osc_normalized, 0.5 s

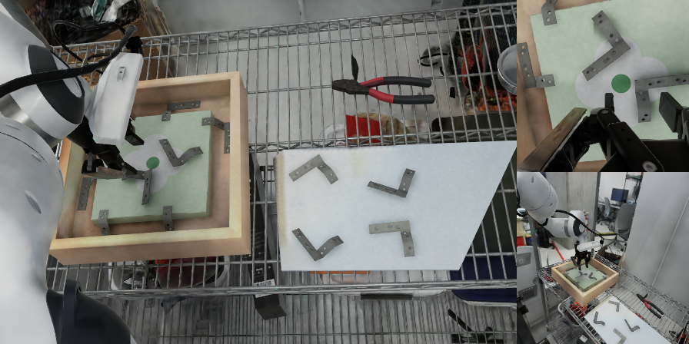R 717 156 95, 4 -22 -98, -100 6 -6, 50. Camera 295 -207 866, 44 17 -88, 6 -98 -16

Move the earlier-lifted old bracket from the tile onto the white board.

[0.032, -0.073, -0.014, 0.055, -0.113, -0.567, -0.13]
